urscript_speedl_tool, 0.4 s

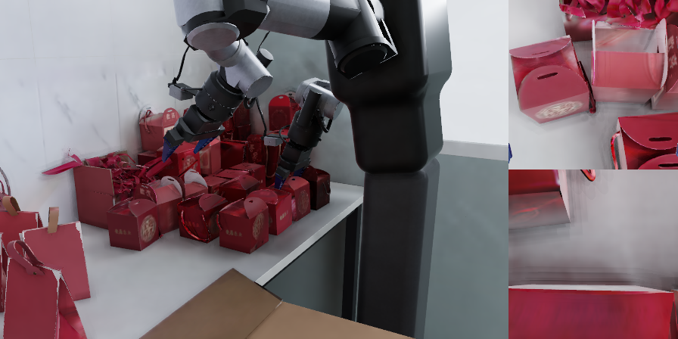R 85 407 1325, -36 91 23, 52 0 85, 97. L -174 250 1099, -56 71 42, 59 0 80, 102. Camera 483, 0 25 97, 100 0 0

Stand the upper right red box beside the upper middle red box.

speedl(in_tool([0.017, -0.001, -0.048, 0.00, 0.01, 0.01]), a=5) # right
rq_move(15) # right
speedl(in_tool([0.000, 0.000, 0.000, 0.00, 0.00, 0.00]), a=5) # left
rq_move(1) # left
